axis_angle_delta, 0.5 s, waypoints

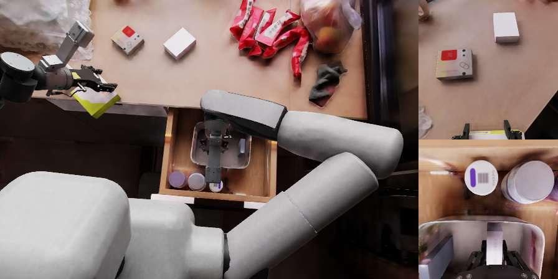R 251 -163 -75, -19 1 -98, 3 100 0, 24. L 436 184 38, 42 -33 -85, -66 -75 -3, 61. Camera 108 -161 759, 22 2 -98, 7 -100 0

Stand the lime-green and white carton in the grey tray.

right position: 0.0 0.0 0.0; rotation: -0.22 0.97 -0.07 0.7; gripper: 5.8
left position: -0.1 -0.1 0.1; rotation: -0.16 0.80 0.58 0.4; gripper: 5.0
